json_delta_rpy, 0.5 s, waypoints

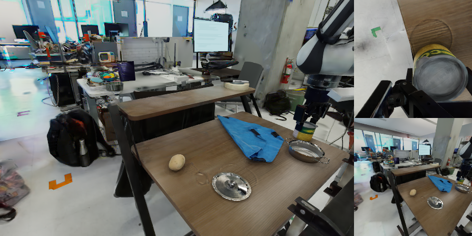R 551 -318 42, 0 0 -100, 17 99 0, 64. Camera 275 438 355, 77 -48 -42, -51 -86 3

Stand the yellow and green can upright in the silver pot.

{"arm": {"position": {"x": -11.5, "y": 27.8, "z": 55.0}, "rotation": {"roll": -0.7, "pitch": -1.4, "yaw": -2.4}, "grip": 0.29}}
